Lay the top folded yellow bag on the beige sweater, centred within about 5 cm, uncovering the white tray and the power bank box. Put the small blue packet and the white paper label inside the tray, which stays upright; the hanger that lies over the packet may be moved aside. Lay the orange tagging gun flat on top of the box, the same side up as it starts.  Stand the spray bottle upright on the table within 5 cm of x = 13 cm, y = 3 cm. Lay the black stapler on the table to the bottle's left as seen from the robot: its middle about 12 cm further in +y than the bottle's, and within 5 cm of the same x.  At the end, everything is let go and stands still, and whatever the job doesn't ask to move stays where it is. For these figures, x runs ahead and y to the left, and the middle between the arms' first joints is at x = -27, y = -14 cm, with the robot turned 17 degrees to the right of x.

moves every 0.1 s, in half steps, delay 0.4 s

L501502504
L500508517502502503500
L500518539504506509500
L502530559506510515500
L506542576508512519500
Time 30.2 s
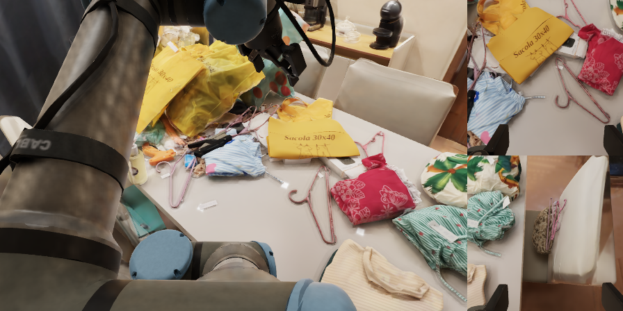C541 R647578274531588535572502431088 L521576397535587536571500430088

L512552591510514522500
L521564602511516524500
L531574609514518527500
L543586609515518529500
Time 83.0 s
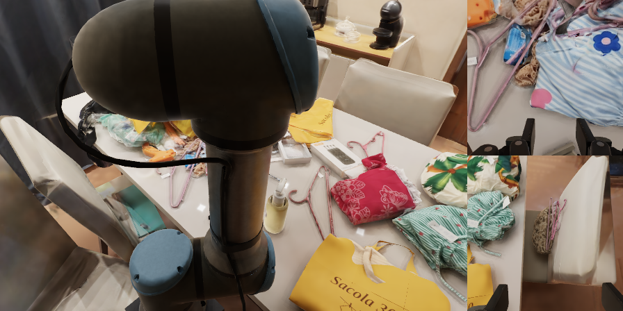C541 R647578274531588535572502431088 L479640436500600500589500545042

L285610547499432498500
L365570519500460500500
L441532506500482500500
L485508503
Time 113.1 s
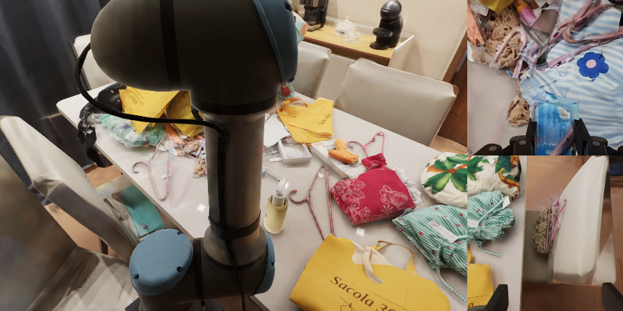C541 R647578274531588535572502431088 L483645448500600500599500515037

L597524543
L694554571
L776584571500504500490
L695562541
L703570517
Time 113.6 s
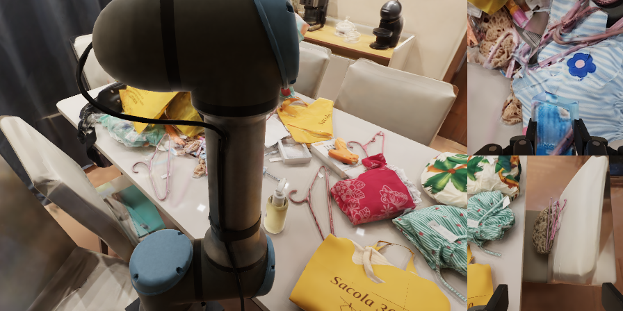C541 R647578274531588535572502431088 L489646451500600500599500515037

L700572499
L711576489
L596538488
L524508496
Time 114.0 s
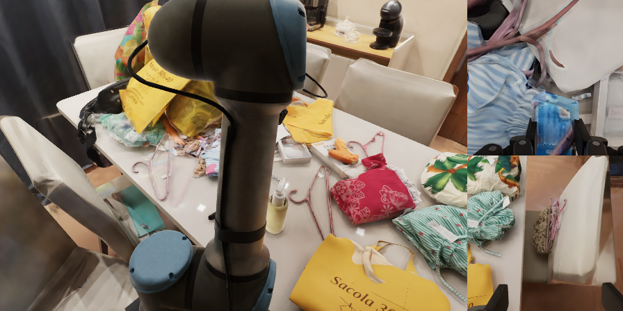C541 R647578274531588535572502431088 L534661460500600500599500514037

L501498502
hold
hold
L500508500
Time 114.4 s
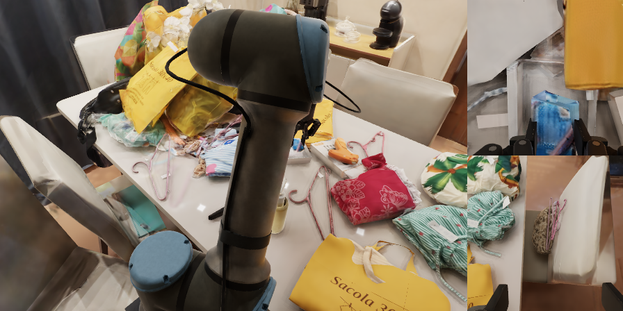C541 R647578274531588535572502431088 L553668458500600500599500514037

L499518498
L501528497
L499530496
L501530497
L501528497
L501522497
L501514497
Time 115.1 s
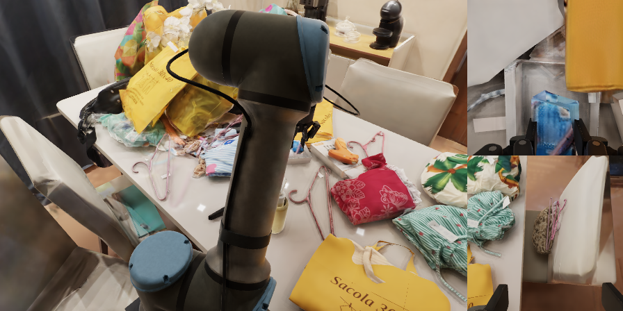C541 R647578274531588535572502431088 L553671458500600500599500514037

L501510497
L502510499
L502508499500502500514
L502504499500502500510
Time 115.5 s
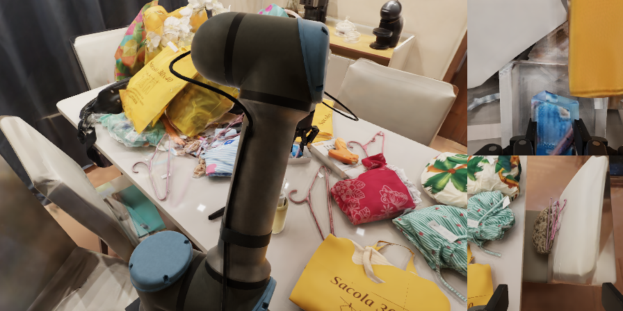C541 R647578274531588535572502431088 L553675458500600500599500514037

L499502498500502500510
L499502498500500500505
hold
hold
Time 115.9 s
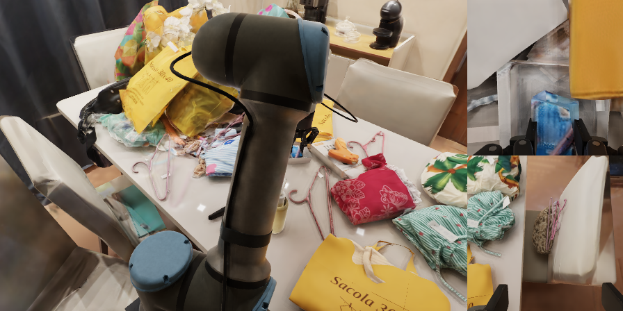C541 R647578274531588535572502431088 L553676458500600500599500513041

hold
hold
hold
hold
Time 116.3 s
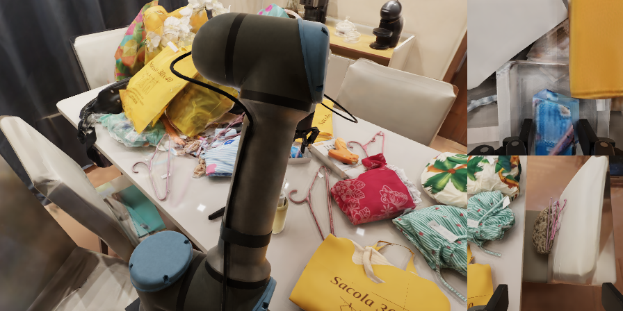C541 R647578274531588535572502431088 L553676458500600500599500513047

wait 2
L500470500
L500440500
L490410478500500500512
L479402459500500500512
L468398439500500500527
L466402436500500500516
L467404433500500500529
L465404434500500500516
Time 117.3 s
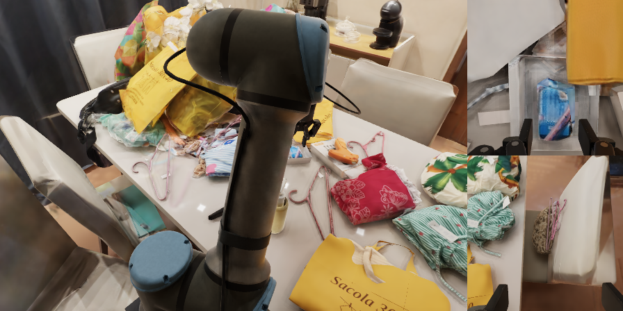C541 R647578274531588535572502431088 L551663454500600500599500513058

L477440460500500500514
L490474482
hold
hold
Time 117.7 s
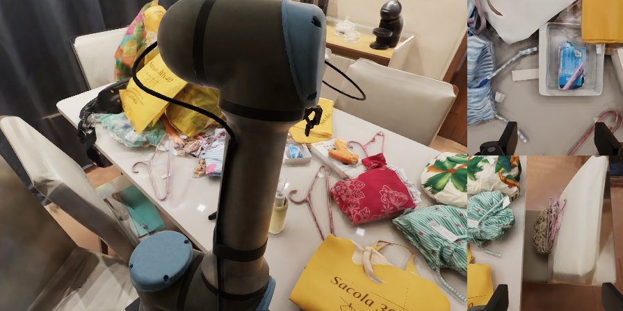C541 R647578274531588535572502431088 L545645442500600500599500513087

hold
hold
hold
hold
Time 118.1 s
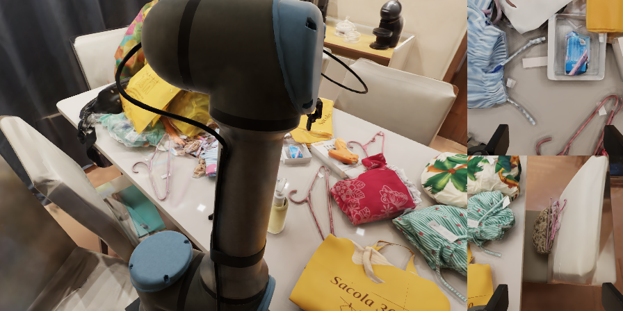C541 R647578274531588535572502431088 L544642440500600500599500513088

hold
hold
hold
hold
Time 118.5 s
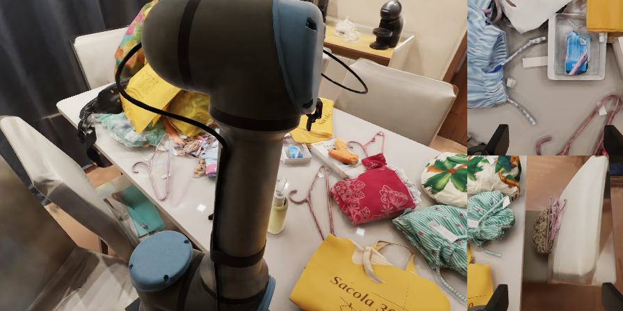C541 R647578274531588535572502431088 L544642440500600500599500513088

hold
hold
hold
hold
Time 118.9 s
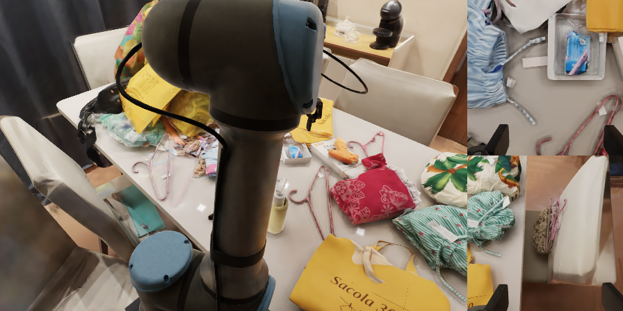C541 R647578274531588535572502431088 L544642440500600500599500513088

done
